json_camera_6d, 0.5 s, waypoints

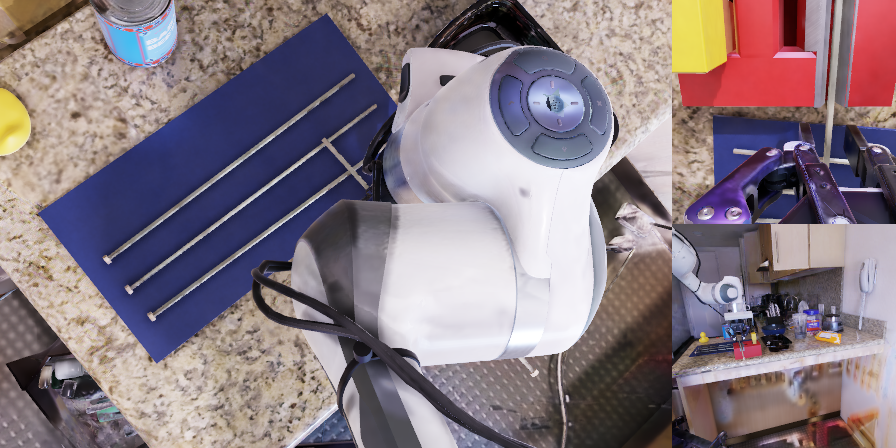R 45 -24 683, -19 11 98, -72 66 -21, 29. Camera 708, 19 -11 -98
{"arm": {"position": [0.045, -0.024, 0.683], "rotation": [0.668, 0.743, 0.045, -0.720, 0.660, -0.214], "gripper": 0.029}}

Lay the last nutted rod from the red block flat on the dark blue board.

{"arm": {"position": [0.047, -0.023, 0.681], "rotation": [0.671, 0.740, 0.044, -0.717, 0.664, -0.213], "gripper": 0.030}}
